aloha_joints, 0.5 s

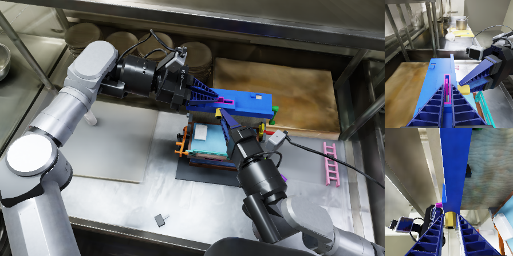R joints -50 -40 46 -131 12 54 63, 480 49 283, 87 49 1, 1 0 -100, 26. L joints -91 62 -75 -50 -6 -75 -2, 509 76 313, 6 -97 -22, -100 -6 -1, 14. Camera 95 54 851, 50 10 -86, 19 -98 0
[-1.587, 1.080, -1.313, -0.881, -0.110, -1.303, -0.039, 0.13, -0.871, -0.694, 0.799, -2.280, 0.202, 0.950, 1.092, 0.25]

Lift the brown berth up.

[-1.584, 1.092, -1.311, -0.856, -0.106, -1.337, -0.035, 0.13, -0.871, -0.694, 0.799, -2.280, 0.202, 0.950, 1.092, 0.26]
